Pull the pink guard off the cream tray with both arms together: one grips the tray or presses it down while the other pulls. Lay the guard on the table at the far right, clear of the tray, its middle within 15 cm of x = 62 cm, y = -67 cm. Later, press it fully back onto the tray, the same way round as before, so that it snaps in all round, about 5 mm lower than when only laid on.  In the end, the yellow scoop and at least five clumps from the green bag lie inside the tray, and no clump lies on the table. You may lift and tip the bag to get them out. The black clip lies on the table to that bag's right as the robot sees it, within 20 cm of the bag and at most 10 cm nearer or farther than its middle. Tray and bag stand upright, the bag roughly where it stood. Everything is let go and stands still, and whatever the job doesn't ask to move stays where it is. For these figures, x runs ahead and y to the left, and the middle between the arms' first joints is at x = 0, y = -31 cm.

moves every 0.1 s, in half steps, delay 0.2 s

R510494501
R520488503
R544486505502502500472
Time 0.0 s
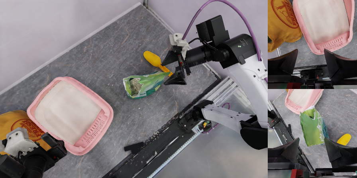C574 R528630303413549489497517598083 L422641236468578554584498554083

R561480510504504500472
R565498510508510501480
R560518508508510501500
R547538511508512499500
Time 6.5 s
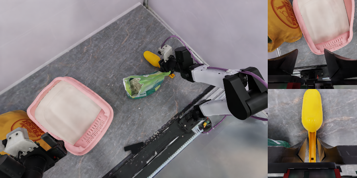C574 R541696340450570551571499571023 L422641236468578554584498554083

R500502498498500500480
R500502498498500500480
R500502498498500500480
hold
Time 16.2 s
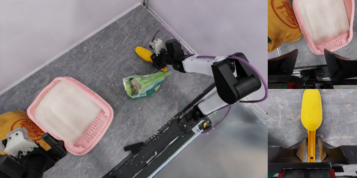C574 R530696349447570547565498576035 L422641236468578554584498554083

R502510494
R502510494
R502510494496500498466
R502510494496500498466
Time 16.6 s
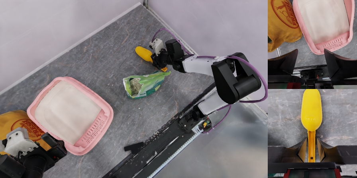C574 R530696349447570547565498576035 L422641236468578554584498554083

R504510492494500498478
R504510492494500498480
R502510492494500498480
R502510492494500498480
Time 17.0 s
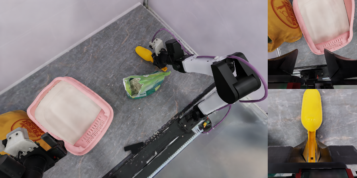C574 R530696350447570548565498576022 L422641236468578554584498554083

R502510492494500498490
R504510492494500498490
R504504492494500498490
R502498492494500498490
R502480492
R502464492494500498490
R502438492
R500412496
R498390504
R489376517512500507490
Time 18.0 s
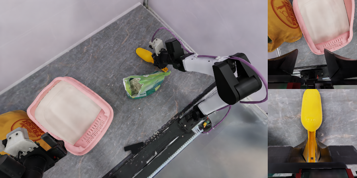C574 R532696346449575542565501576022 L422641236468578554584498554083

R489396521514500507490
R491426517512500507490
R491448513512500507490
R491452515512500507490
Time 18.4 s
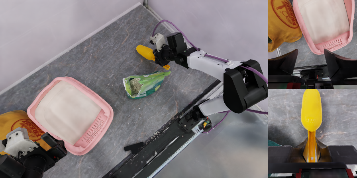C574 R532686347449575542565501576022 L422641236468578554584498554083

R489448521516500507490
R487448523515500509490
R487448523515500509490
R489456521514500507490
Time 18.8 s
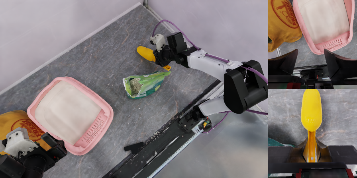C574 R532685346450576541565502576022 L422641236468578554584498554083

R493474514510500505490
R496492506
R498502502
R498504502
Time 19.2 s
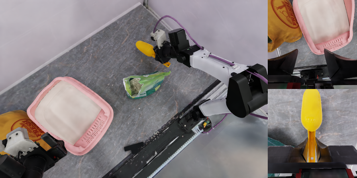C574 R531680348448572546565499576022 L422641236468578554584498554083

R498504502
R500504502
R500506500
R502508498
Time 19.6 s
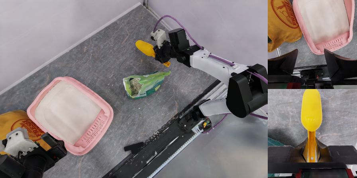C574 R530679349447571547565499576022 L422641236468578554584498554083

R500508496
R502508496
R502508496
R504508496
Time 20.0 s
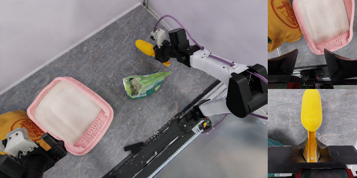C574 R530679349447571547566499575022 L422641236468578554584498554083

R485500491
R469494486496498500490
R445480481
R427468481496496502490
R442468492
R442468492
R445472486494502498490
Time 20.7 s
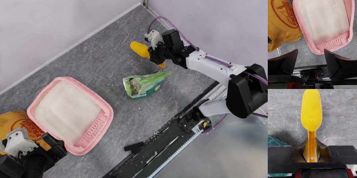C574 R519675346444570545562500579022 L422641236468578554584498554083

R455478487494504496490
R443472484494500498490
R443472484494502498490
R455476489494502498490
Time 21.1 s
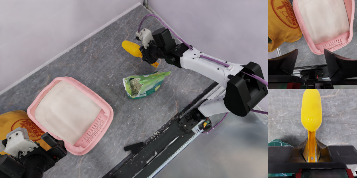C574 R509671343442569543561501580022 L422641236468578554584498554083

R447474485494502498490
R443472480494502498490
R453476485494502498490
R447472483496500498490
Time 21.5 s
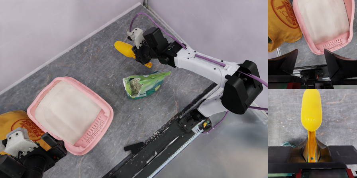C574 R500666341441569541560503580022 L422641236468578554584498554083

R445472479494500498490
R457478485
R447474479496500498490
R446476473494500498490
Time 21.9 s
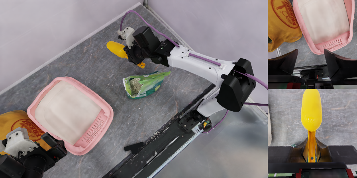C574 R490662337439569539557504582022 L422641236468578554584498554083

R455478481
R449476475496500498490
R450476469496500498490
R461480476
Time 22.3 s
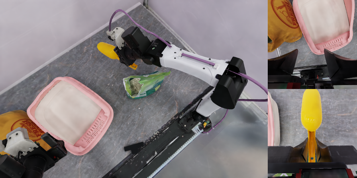C574 R483659333437569537555506583022 L422641236468578554584498554083

R456478465498500498490
R454480459496500498490
R464484470
R460484459498500500490
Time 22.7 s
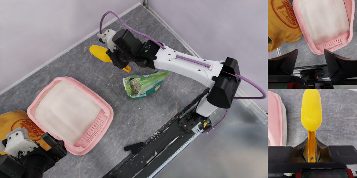C574 R475655328436569535554507584022 L422641236468578554584498554083

R463486454498500498490
R456484441498500500490
R448480433498498502490
R450486429498498502490
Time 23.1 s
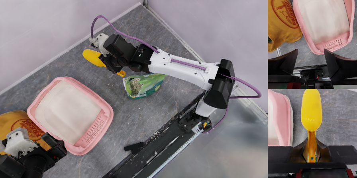C574 R468653320434568533551509585022 L422641236468578554584498554083

R456488431498498502490
R458492433
R458494433498500500490
R456496431498500500490
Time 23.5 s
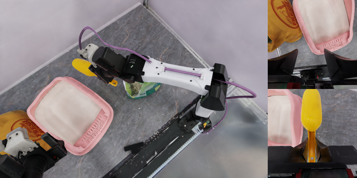C574 R460651307431567528547511588022 L422641236468578554584498554083

R456500433498500500490
R458504433498500500490
R458508433498500500490
R456512435498500500490
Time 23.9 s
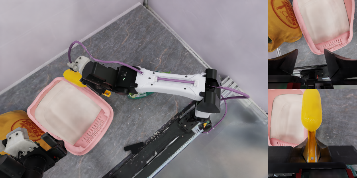C574 R452652294429566524543513589022 L422641236468578554584498554083

R454516437498500500490
R450522443496500498490
R447528445496500498490
R445538454496502496490
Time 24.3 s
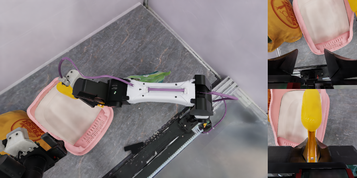C574 R445655282428567520540516590022 L422641236468578554584498554083

R446548463496504494490
R446556473496506494490
R449562479496506494490
R455568485496506494490
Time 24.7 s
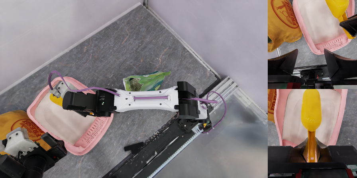C574 R434664273429569517539518590022 L422641236468578554584498554083

R457570489496506496490
R462572492498506498490
R466572494
R474564494502504504490
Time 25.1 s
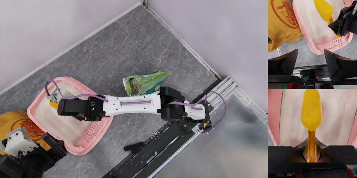C574 R429676271433572516541519589022 L422641236468578554584498554083

R480556495504504506490
R490548495
R496550498
R498544502
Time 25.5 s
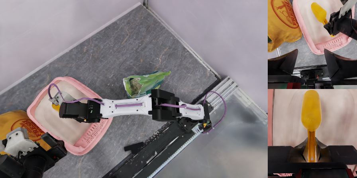C574 R427684270432571516541520589021 L422641236468578554584498554083

R500544502
R500542504
R500534504
R500530502
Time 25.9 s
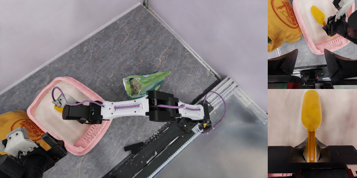C574 R427689269431571516541520589021 L422641236468578554584498554083

R502530502
R502532502
R504538502
R504536502
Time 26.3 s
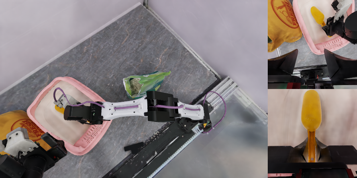C574 R427690269430570516541520589021 L422641236468578554584498554083

R504530504
R502522504
R504518504
R504518504
